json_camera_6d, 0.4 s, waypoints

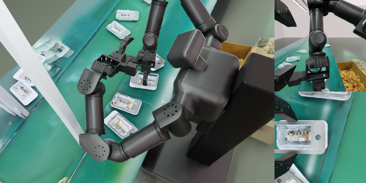R 60 -78 1399, 4 49 87, 19 -86 48, 93. L -27 -226 1092, 42 -59 69, -13 71 69, 108. Camera 1219, -1 -50 -86
{"right": {"position": [0.060, -0.078, 1.399], "rotation": [-0.982, -0.145, 0.122, 0.186, -0.860, 0.475], "gripper": 0.093}, "left": {"position": [-0.027, -0.226, 1.092], "rotation": [0.899, 0.377, -0.224, -0.126, 0.711, 0.692], "gripper": 0.108}}

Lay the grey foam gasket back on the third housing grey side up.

{"right": {"position": [0.060, -0.067, 1.404], "rotation": [-0.981, -0.160, 0.113, 0.195, -0.853, 0.485], "gripper": 0.088}, "left": {"position": [-0.027, -0.226, 1.092], "rotation": [0.899, 0.377, -0.224, -0.126, 0.711, 0.692], "gripper": 0.108}}
